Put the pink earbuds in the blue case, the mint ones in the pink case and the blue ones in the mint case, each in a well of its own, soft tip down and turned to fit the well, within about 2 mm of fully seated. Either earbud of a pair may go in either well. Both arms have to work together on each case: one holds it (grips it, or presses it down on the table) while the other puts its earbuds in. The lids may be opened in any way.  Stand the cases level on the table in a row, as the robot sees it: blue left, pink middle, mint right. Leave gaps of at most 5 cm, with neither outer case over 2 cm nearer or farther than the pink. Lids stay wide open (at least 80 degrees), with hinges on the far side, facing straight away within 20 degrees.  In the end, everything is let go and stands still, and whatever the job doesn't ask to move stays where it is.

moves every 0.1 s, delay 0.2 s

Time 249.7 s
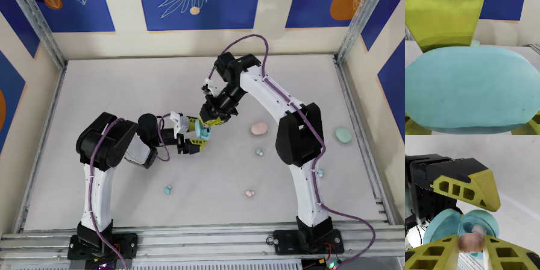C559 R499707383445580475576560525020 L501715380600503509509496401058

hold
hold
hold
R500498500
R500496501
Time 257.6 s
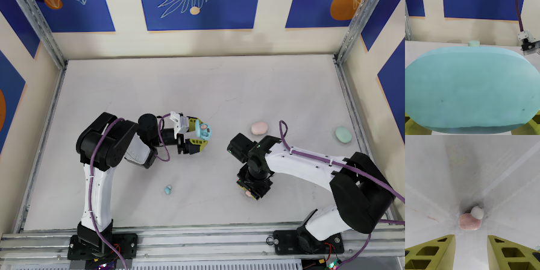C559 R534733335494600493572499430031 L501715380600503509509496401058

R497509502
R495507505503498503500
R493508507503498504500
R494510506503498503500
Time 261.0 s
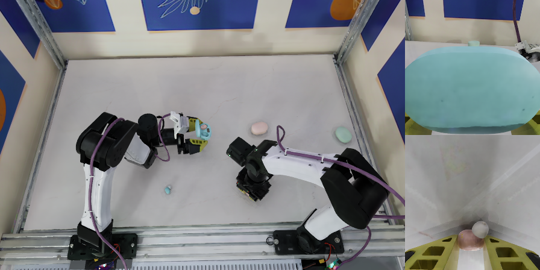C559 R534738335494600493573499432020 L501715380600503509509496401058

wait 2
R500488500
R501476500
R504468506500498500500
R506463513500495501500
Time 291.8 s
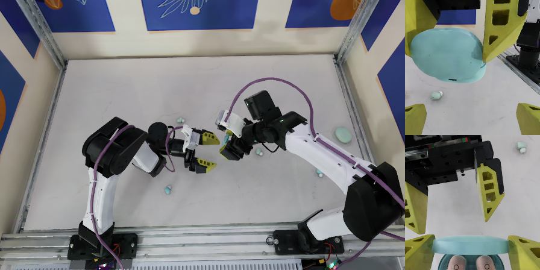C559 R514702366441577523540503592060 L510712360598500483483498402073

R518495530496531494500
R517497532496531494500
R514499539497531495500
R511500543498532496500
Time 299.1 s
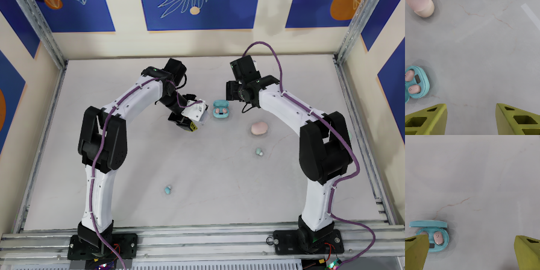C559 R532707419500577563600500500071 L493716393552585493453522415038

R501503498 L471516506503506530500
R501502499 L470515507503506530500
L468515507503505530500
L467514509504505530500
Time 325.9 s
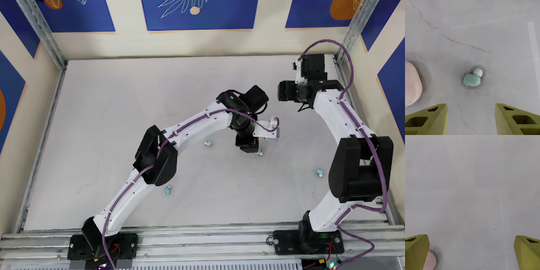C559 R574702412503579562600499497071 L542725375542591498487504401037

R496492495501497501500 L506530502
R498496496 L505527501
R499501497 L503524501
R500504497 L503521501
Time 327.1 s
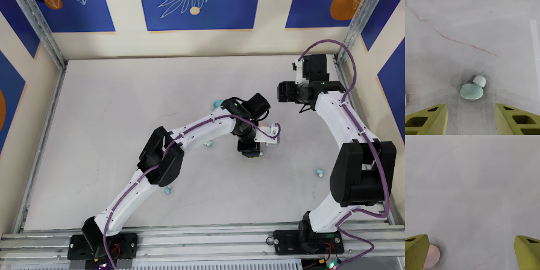C559 R573700410500578562600500500071 L543734375540592499489504401037

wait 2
L501503499500502500500
L503506499500503500500
L504508498500504499500
L505508498500504499500
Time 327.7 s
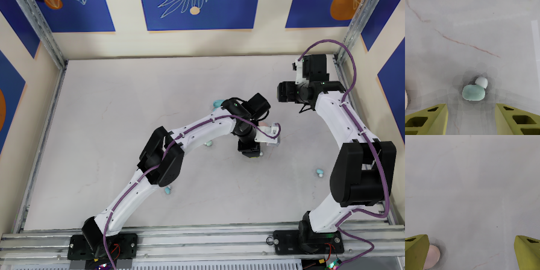C559 R573700410500578562600500500071 L543734375540592499489504401037

L506506499500504499500
L506507498500504499500
L506507498500503499500
L507503498501503498500
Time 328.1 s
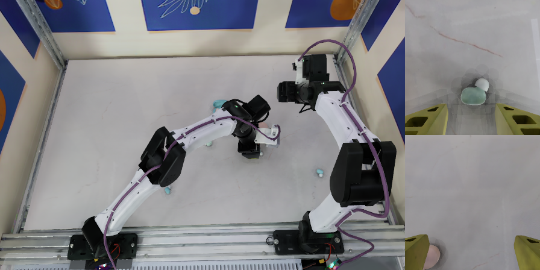C559 R573700410500578562600500500071 L543738375539592498488503401037

L507501499501503498500
L505501498500503498500
L503501498500503499500
L503501498500503499500
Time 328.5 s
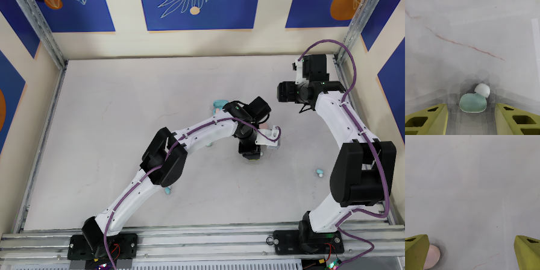C559 R573700410500578562600500500071 L544738375540592499488504401037

L503501498500503499500
L503501498500503499500
L503501498
L503501498
L502501498
L502501499
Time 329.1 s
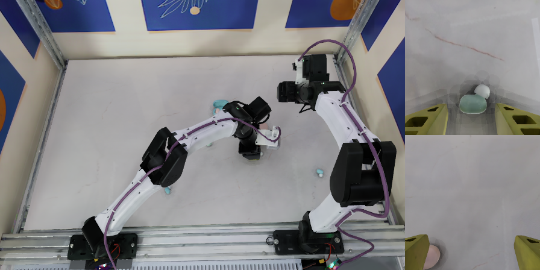C559 R573700410500578562600500500071 L545738375540592499486504401037

L502501498
hold
hold
hold
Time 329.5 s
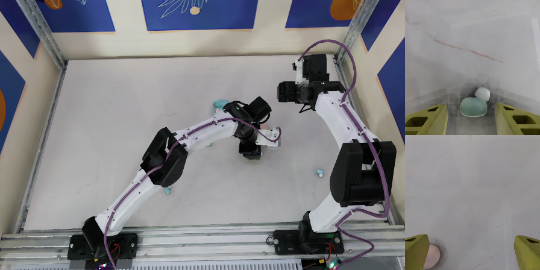C559 R573700410500578562600500500071 L545738375541591498485505401037

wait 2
L499501499499500500495
L499501499499500500495
L499501500499500500495
L498500501500499501495
L498501501500499501495
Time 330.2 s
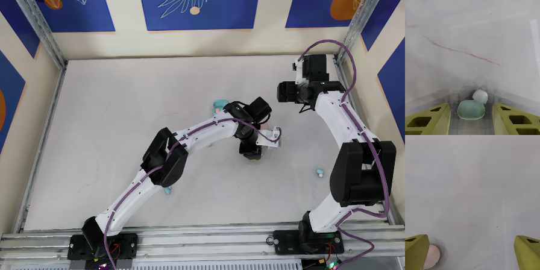C559 R573700410500578562600500500071 L546738375541591497485504401031

L498500501500499501495
L498500502500499501495
L498500502501499501495
L497500502501499501495
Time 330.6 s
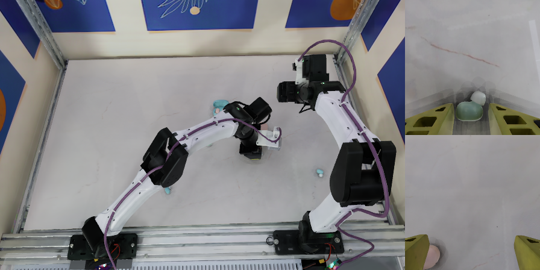C559 R573700410500578562600500500071 L546738375542591497484504401024

L497500502501499501495
L497500502501499501495
L497500502501499501495
L497501502500499501508
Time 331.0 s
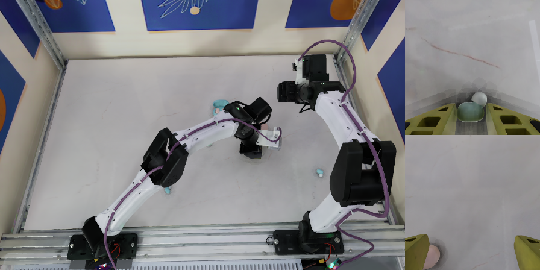C559 R573700410500578562600500500071 L546738375542591497484504401022

L497500501
L497500501
L497500501
L497500501
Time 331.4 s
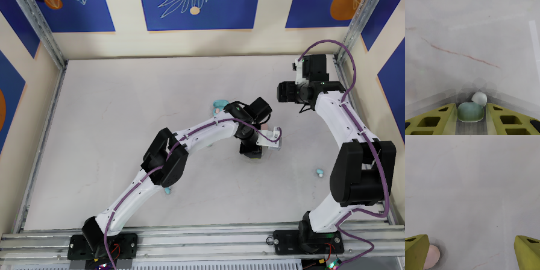C559 R573700410500578562600500500071 L546738375542591497485504401022

L498500500
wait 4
L499489499
L499478499
L499472500500494501500
L501467501500488501500
L504470502500482501500
L508469501501478500500
L510472500502475499500
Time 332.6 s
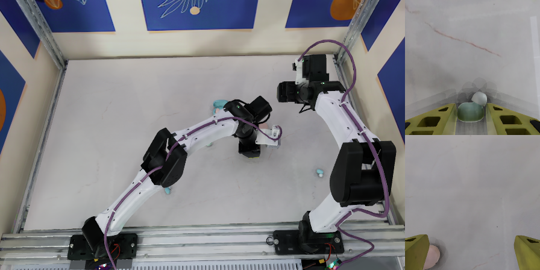C559 R573700410500578562600500500071 L542736375535594499495501400022

L510476500502473499500
L509475502502472498500
L507474503503471497500
L508473504504471496500
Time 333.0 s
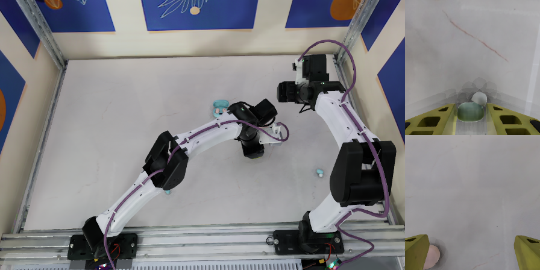C559 R573700410500578562600500500071 L543736374529595508519502402022

L508472504505471495500
L508470503506471493500
L508469504506471492500
L511463506508471490500
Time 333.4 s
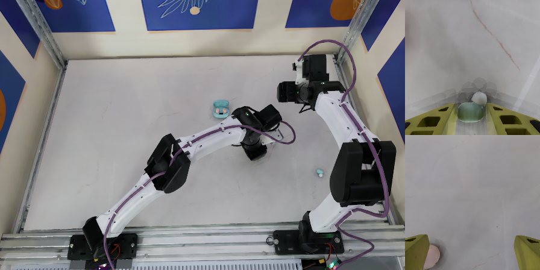C559 R573700410500578562600500500071 L541738373520597515546504411022

L512462508509471488500
L512465507510472487500
L513468507511472486500
L515474509510479487500
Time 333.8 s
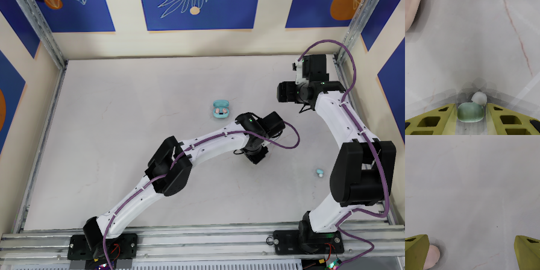C559 R573700410500578562600500500071 L540738372514596524568508427022

L516478510508486488500
L516482510507492489500
L514482509506496490500
L513485507505498492500
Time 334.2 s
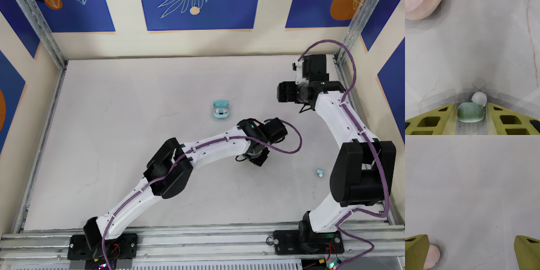C559 R573700410500578562600500500071 L540738373513594532580509440022

L513487506504499493500
L512490505504500493500
L512493505504500493500
L512496504503500494500
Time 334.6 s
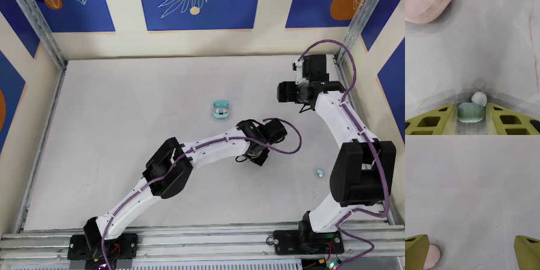C559 R573700410500578562600500500071 L541738373515593533581508442022

L512496504503500495500
L511496504502500496500
L510496503502501496500
L510496503502501496500
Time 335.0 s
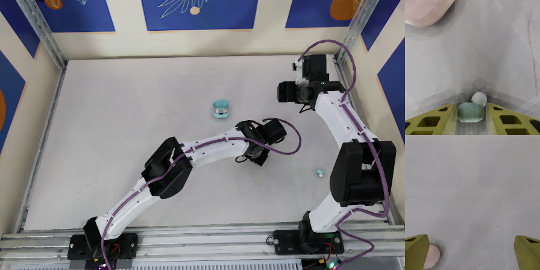C559 R573700410500578562600500500071 L541738374516593534581507442022

L510496503502501496500
L510496503502501496500
L509496503502501496500
L508497502502501497500
L507497501
L505497501
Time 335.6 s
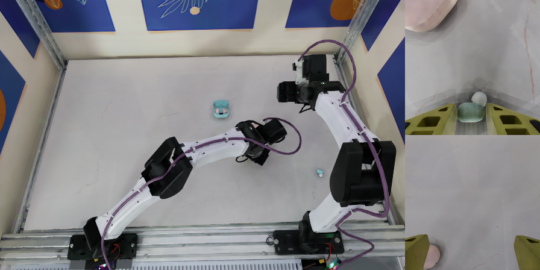C559 R573700410500578562600500500071 L542738374518592535582506442022

L504498500
L503498500
L502498500
L502498501
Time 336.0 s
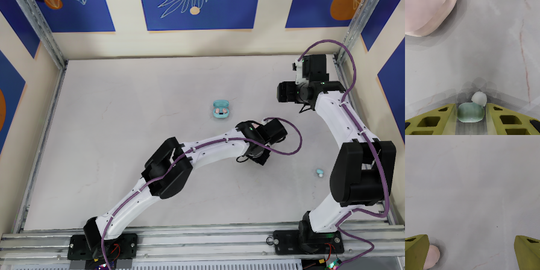C559 R573700410500578562600500500071 L543738374519591536581506442022

L501498501
L502498501
L501498501
L501498501
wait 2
R505499498 L500499500500500500516
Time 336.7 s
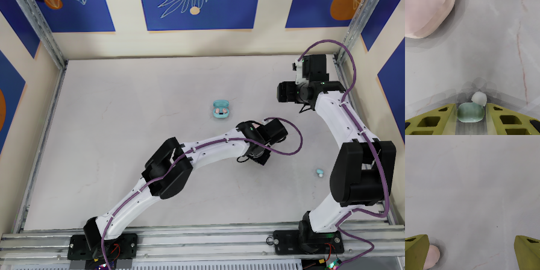C559 R573700410500578562600500500071 L544738374519591536581505442022

R510498496500499500500 L500499500500500500516
R516498492500497500500 L500500500500500500509
R520497489500496500500
R521495484500494500500
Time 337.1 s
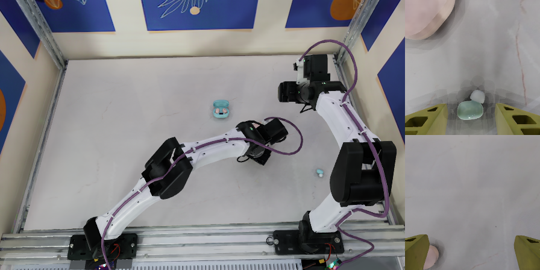C559 R575700410500578562600500500071 L544737374520591536581505442037

R520490481501492500500
R518486479502491500500 L498487497
R517486477502491500500 L497473495
R513490474501490500500 L499470497503500498500
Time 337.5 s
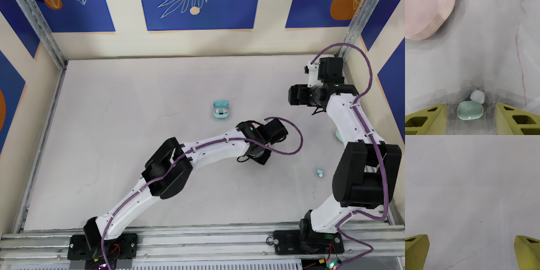C559 R584700407498578562600501502071 L544737374520591536581505442037

R511493471501490501500 L500469499505501496500
R507496470501490501500 L502474505509501493500
R504496471501490501500 L507473512513502489500
R497498474501489500500 L513469518517502484500
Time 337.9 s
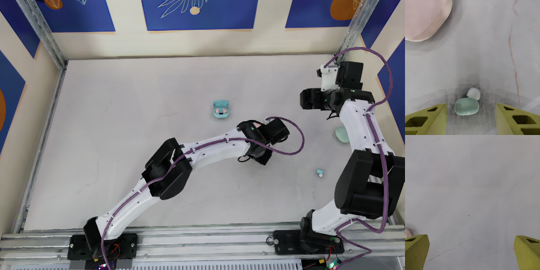C559 R591699402495577564600501507071 L544736373520591537581506441037

R493499476501490500500 L517466522520502481500
R487503477501490501500 L516462523521502480500
R485504479502491501500 L515460524522501479500
R481506482502492500500 L511457522523501479500
